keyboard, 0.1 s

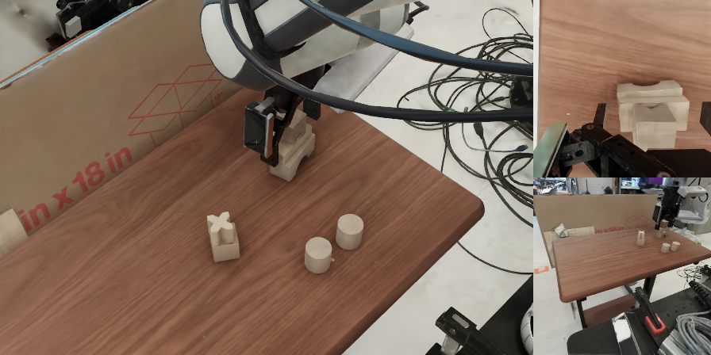R 29 710 634, 1 100 -1, -57 0 -82, 86. Camera 751, 0 78 63, 100 0 0

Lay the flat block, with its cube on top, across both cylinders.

-
